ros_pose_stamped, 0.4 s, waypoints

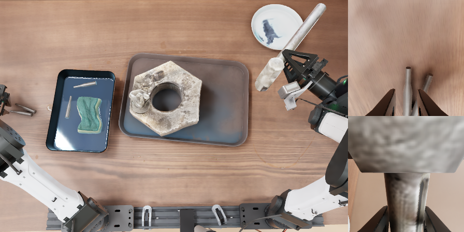R 405 -264 218, 71 71 1, -2 0 100, 31. L 329 554 46, 3 -2 -100, 98 -17 4, 21. Camera 28 40 913, 30 -1 -95, -2 -100 1
right_pose: {position: {x: 0.4053, y: -0.2643, z: 0.2183}, orientation: {x: 0.265, y: 0.650, z: 0.656, w: 0.276}}
right_gripper: {position: 0.0306}
left_pose: {position: {x: 0.3287, y: 0.5540, z: 0.0463}, orientation: {x: 0.765, y: 0.644, z: 0.006, w: 0.018}}
left_gripper: {position: 0.0208}

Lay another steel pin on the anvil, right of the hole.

right_gripper: {position: 0.0000}
left_pose: {position: {x: 0.3297, y: 0.5517, z: 0.0097}, orientation: {x: 0.770, y: 0.638, z: -0.027, w: 0.017}}
left_gripper: {position: 0.0218}
